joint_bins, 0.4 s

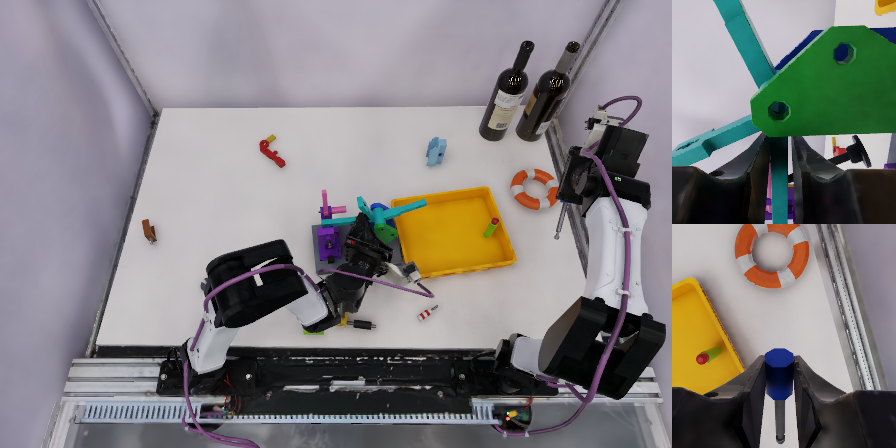R joints -22 75 68 -37 -1 -4, 327 -432 220, 67 -24 -70, -30 -95 4, 20. L joints -65 118 39 78 -42 91, 306 -24 136, 92 -39 -1, 0 3 -100, 12. Camera -170 12 970, 49 3 -87, 1 -100 -3

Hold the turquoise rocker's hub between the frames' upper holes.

128 128 128 128 128 128 0 128 128 128 128 128 128 0
